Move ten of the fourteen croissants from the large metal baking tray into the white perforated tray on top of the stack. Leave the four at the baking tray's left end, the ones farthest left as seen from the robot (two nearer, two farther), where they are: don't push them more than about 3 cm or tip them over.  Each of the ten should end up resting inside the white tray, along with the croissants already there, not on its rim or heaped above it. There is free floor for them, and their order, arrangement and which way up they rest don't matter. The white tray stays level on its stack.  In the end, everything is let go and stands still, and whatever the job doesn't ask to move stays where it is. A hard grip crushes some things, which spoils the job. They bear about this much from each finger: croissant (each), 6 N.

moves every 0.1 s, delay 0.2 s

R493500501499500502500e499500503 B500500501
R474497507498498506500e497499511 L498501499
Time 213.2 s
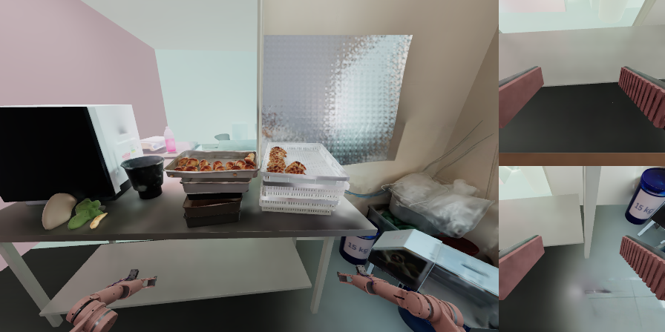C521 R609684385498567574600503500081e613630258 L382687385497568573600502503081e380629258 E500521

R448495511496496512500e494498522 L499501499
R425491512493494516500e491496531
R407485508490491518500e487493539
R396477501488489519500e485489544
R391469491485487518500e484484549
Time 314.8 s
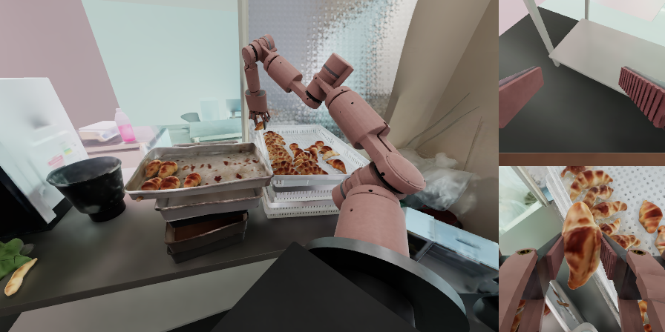C529 R522564460521585548588504453036e550518383 L316689256446568550569501573081e405631165 E456529

R602525507498520498500e540512504
R560515500499512499500e523507502
R521505500499504500500e507503500
R503501500
hold
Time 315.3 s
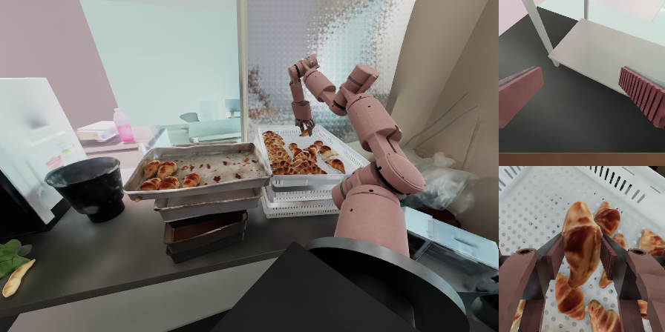C529 R577576470540585533565499424036e573524388 L317689256446568550569501573081e405631165 E456529

hold
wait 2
R500506500
R500512500
R501512500
R501512500
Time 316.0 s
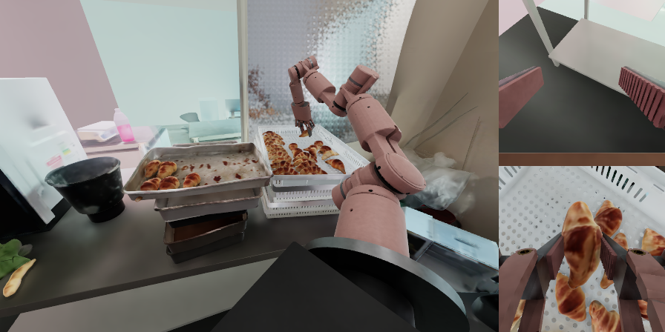C529 R577578470540585533565499424036e573525388 L317689256446568550569501573081e405631165 E456529

R501513500
R501513500
R501512500
R501512500
R500511500
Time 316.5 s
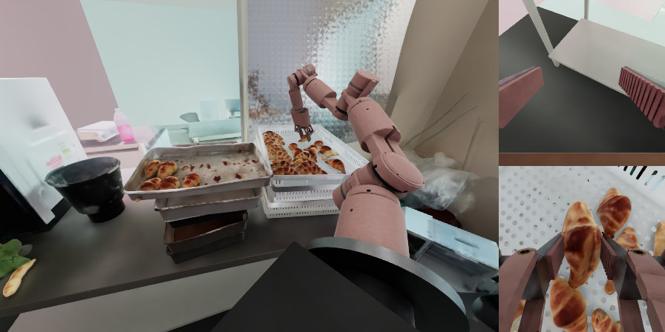C529 R577584470540585533565500424036e577528389 L317689256446568550569501573081e405631165 E456529

R500508500
R501503500500500500518
R501500499500500500518
R500499500500500500512
hold
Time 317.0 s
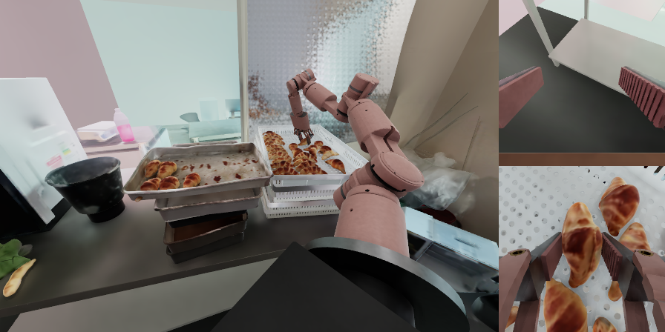C529 R577588470540585533565499424046e578530390 L317689256446568550569501573081e405631165 E456529

R500494500
R500488499
R499486500
R499486501500500500505
R499486500500500500505
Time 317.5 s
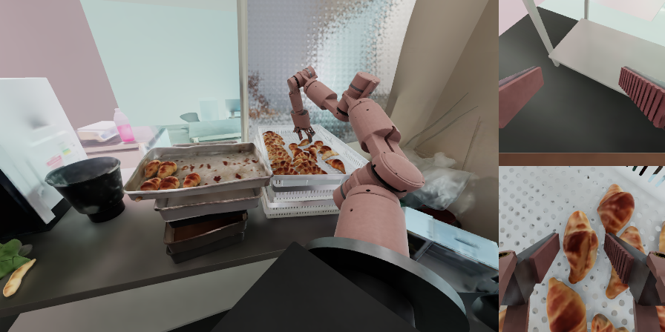C529 R578585470540585534565500424052e577528389 L317689256446568550569501573081e405631165 E456529

R499486500
R499491500
R499497500
hold
hold
